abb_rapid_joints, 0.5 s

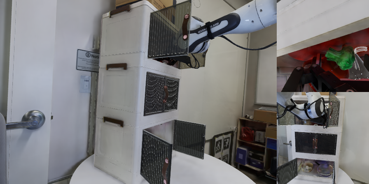R joints -30 37 33 -72 -30 155 24, 890 -100 591, 79 -7 -61, 19 97 14, 75. Camera 154 571 440, 82 -57 -2, -57 -82 6
MoveAbsJ [-30.5,36.6,32.9,-71.8,-29.8,155.1,23.8], vmax, fine, tool0;
g_MoveTo 75.0;

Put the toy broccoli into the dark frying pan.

MoveAbsJ [-24.9,44.3,30.5,-59.1,-31.6,149.7,24.6], vmax, fine, tool0;
g_MoveTo 75.4;
